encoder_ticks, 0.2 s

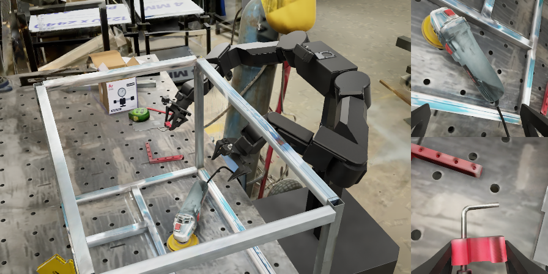R joints -61 48 74 -94 -73 -31 47, 556 -246 64, 60 14 -79, 24 -97 0, 49. L joints 75 -53 -63 105 104 67 -47, 529 293 217, 60 -15 -78, 28 -88 39, 89. Camera 996 1425 1175, -28 -78 -56, -94 34 0
1357,2589,2887,973,1222,1692,2585,49,2899,1439,1335,3243,3235,2806,1516,89

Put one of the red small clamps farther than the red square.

1342,2552,2889,1020,1224,1679,2590,6,2899,1439,1335,3243,3235,2806,1516,90
